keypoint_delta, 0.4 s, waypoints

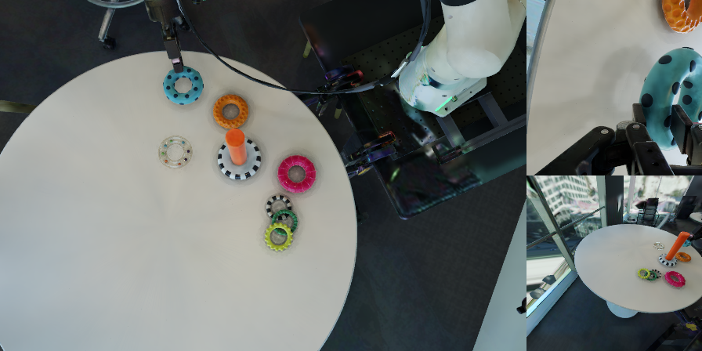R -205 1001 478, 15 70 -69, 16 -71 -69, 26. Camera 1066, 0 98 20, 100 0 0

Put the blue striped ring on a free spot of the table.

R505524502498481480488517515
